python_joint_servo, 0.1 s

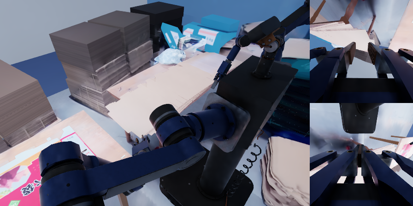R joints -11 -28 -151 -60 -45 31, 244 -314 177, 10 49 -87, -2 87 49, 0. L joints 75 1 -131 89 47 6, 307 310 116, 70 -53 -49, 40 85 -35, 28. Camera -173 690 887, 53 -55 -65, -71 -70 0
right.servo_j([-0.190, -0.492, -2.637, -1.051, -0.791, 0.548])
right.gripper.move(0.000)
left.servo_j([1.317, 0.021, -2.291, 1.558, 0.822, 0.098])
left.gripper.move(0.028)

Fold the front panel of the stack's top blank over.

right.servo_j([-0.422, -0.368, -2.608, -1.057, -0.523, 0.801])
left.servo_j([1.460, 0.345, -2.114, 1.571, 1.118, -0.104])
left.gripper.move(0.030)
